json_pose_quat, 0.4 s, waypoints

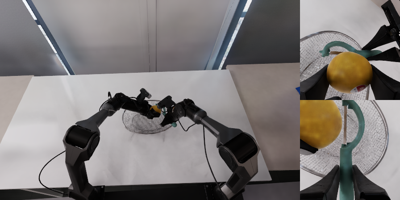R 347 -79 116, 28 23 -93, 65 -76 1, 20. L 374 -6 140, 11 -75 -65, -82 -44 37, 60. Camera -86 7 923, 56 1 -83, -1 -100 -2
{"right": {"position": [0.347, -0.079, 0.116], "rotation": [0.059, -0.922, -0.341, -0.175], "gripper": 0.020}, "left": {"position": [0.374, -0.006, 0.140], "rotation": [0.344, 0.816, -0.401, 0.236], "gripper": 0.060}}

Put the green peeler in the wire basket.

{"right": {"position": [0.374, -0.069, 0.120], "rotation": [0.058, -0.890, -0.428, -0.148], "gripper": 0.000}, "left": {"position": [0.369, 0.065, 0.114], "rotation": [0.269, 0.799, -0.495, 0.213], "gripper": 0.019}}
